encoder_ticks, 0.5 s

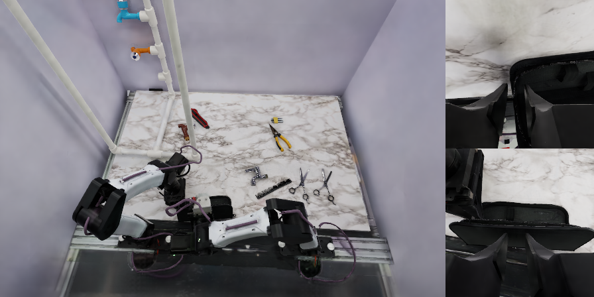R joints 96 113 78 -47 63 80, 92 88 95, 87 16 -46, 18 -98 1, 26. L joints -28 78 37 -45 6 -34, 136 190 24, -1 -12 -99, 11 -99 11, 25. Camera -182 -9 999, 52 3 -85, 4 -100 -1
3144,3339,2938,1515,2768,2963,26,1730,2940,2464,1536,2121,1657,25

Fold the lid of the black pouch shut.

3110,3350,2885,1651,2765,2896,26,1658,3011,2667,1443,2039,1744,26
